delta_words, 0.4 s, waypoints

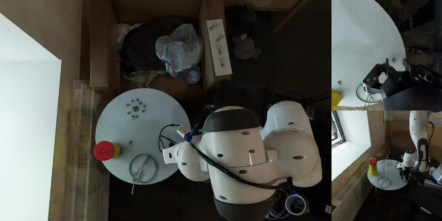R 78 1078 -42, 0 100 0, 82 0 -57, 56. Camera 1011, 0 99 15, 100 0 0

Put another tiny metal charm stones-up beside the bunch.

R left 3 down 4 away 2 tipaway 0 open 1
